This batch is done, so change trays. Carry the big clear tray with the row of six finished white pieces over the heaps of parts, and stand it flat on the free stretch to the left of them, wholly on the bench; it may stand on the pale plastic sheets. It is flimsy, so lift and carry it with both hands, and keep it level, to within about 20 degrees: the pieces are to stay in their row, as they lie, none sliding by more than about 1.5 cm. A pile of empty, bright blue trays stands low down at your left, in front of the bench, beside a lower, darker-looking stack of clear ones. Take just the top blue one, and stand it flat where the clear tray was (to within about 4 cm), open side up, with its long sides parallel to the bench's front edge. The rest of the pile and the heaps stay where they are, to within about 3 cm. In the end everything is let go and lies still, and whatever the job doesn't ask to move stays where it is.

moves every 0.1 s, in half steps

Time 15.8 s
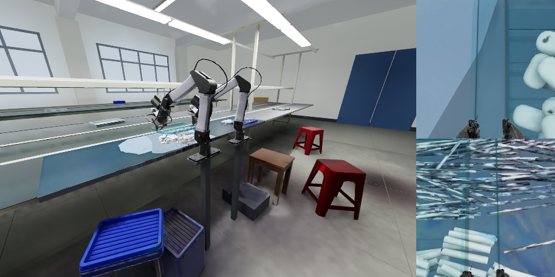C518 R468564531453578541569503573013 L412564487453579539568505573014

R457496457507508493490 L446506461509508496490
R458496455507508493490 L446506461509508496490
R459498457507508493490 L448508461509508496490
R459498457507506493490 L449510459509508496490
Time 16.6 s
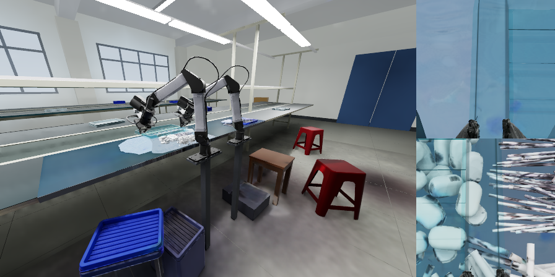C518 R447564514451578538566505575013 L393562467450578537565506576014

R461500458512504492490 L455516459512508492490
R461500458512504492490 L456518457512508492490
R459500457512504492490 L454518456512508492490
R463500460512504492490 L457522457512506492490
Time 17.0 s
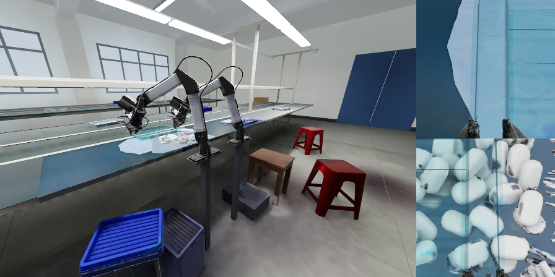C518 R437564505450578537565505576013 L383561458449578536564507577014

R460502455512504490490 L458524455512506490490
R460502455514504491490 L458526453512506490490
R463502458514504491490 L458526455514506491490
R465504459514504492490 L460528455514506491490
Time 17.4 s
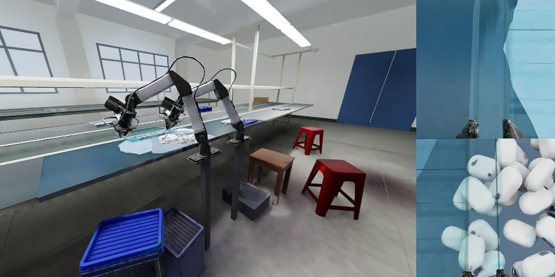C518 R426563496449578535563506578013 L374561447447578534561507579014

R463504458514504491490 L460530455514506489490
R465504461516504491490 L462530456514506489490
R463514458516502491490 L462540456514506489490
R467524459516502491490 L466550455514506489490
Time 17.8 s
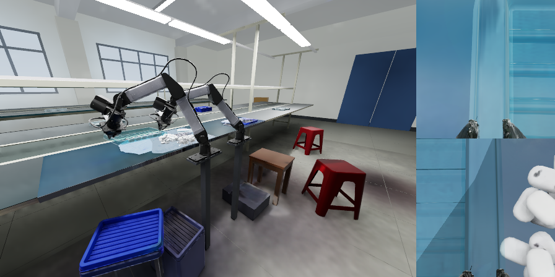C518 R416564487448578534561507579013 L364560437446577533560508580014

R472528464516504489490 L469556459515506487490
R486552477516504489490 L483584474515506487490
R502568490516506489490 L496602487515508487490
R510576500518506489490 L504610499517508487490
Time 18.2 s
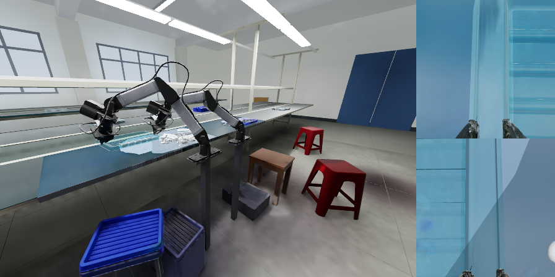C518 R410568481448579533561507579013 L359565431446578532559508580014

R511576506518504491490 L507608504516508489490
R511572508520504494490 L509600506516506491490
R513564509520504494490 L513590509516506491490
R511556508519502496490 L513580507516506493490
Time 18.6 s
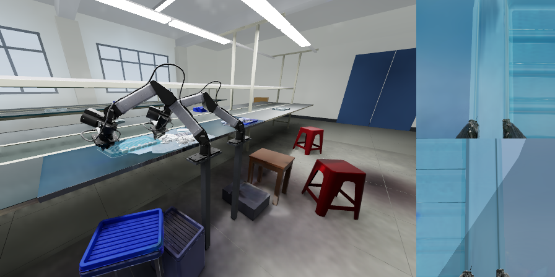C518 R410577481450580533561506579013 L358574431448579533560507579014

R513550509517502495490 L513574507516506493490
R514544511517502495490 L515568507516506493490
R516540511520502494490 L517566509516506491490
R516540511520502494490 L517568507516506491490
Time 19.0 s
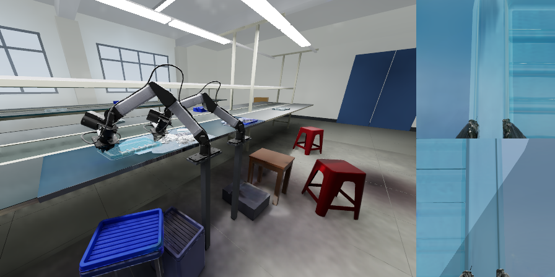C518 R409580480449579533561507579013 L357577431447579533561508579014

R516542511520502494490 L519572508516504491490
R518546512520502492490 L519576508516504491490
R518542512520502492490 L519572508516504491490
R516534511520502494490 L517562507516504491490
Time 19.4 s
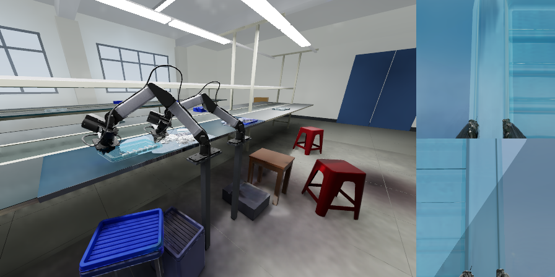C518 R410583480449579533561506579013 L358580431448579533561507579014

R516528511520502494490 L517554507516504491490
R516526511520502494490 L517552507516504491490
R518526512520502494490 L519554508516504491490
R518524512520502494490 L519554508516504491490
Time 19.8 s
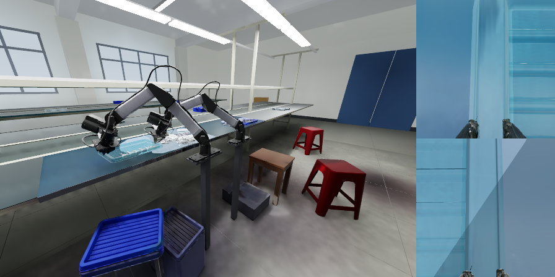C518 R410584481449579534562505579013 L358582431448578534561506579014

R516522511518502493490 L519548508514504491490
R510514510513502494490 L513530505511504494490
R508506512509502496490 L511512506507502495490
R506506511507502495490 L511506506503502494490
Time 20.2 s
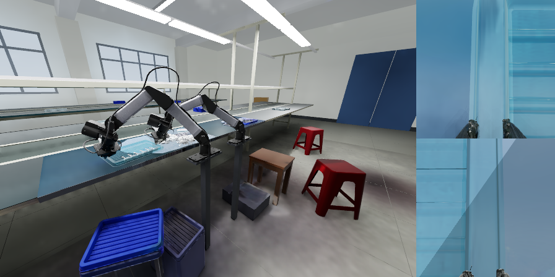C518 R411585480450578538562502579013 L358586431449577538562502579014

R506506511505502495490 L511506506503502494490
R506506511505502495490 L511506506
R506506511505502495490 L507506505
R506506511505502497490 L507504505
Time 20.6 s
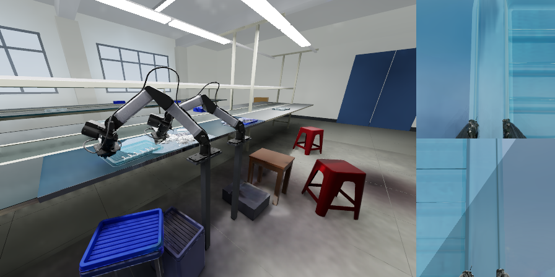C518 R411585480450578538562501579013 L358586431449577538562502579014

R506506509 L507504505
R506506509 L507504504
R506506509 L507504504
R506506509 L507504504
R504506509 L507504504
R504506509 L507504504
R505506507 L506504503
R503506505 L506504501
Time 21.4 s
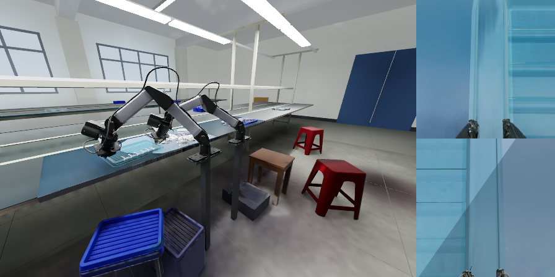C518 R411585480450577539562500578013 L358586431449577539562501578014

R504506503 L506504501
R504504503 L506504501
R504504503 L506504501
R504504503 L506504501
R502504502 L504504499
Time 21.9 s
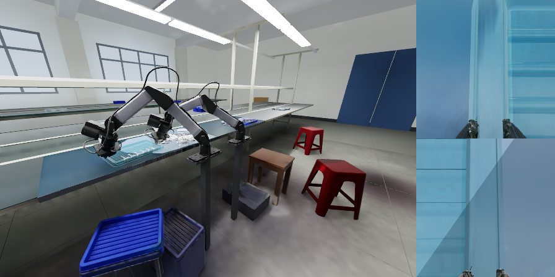C518 R411585480450577540562500578013 L358586432449577539562501578014

R502504502 L504504501
R502504502 L504504501
R502494500498500498538 L502500500498500498537
R500482500498500498538 L498496500498500498536
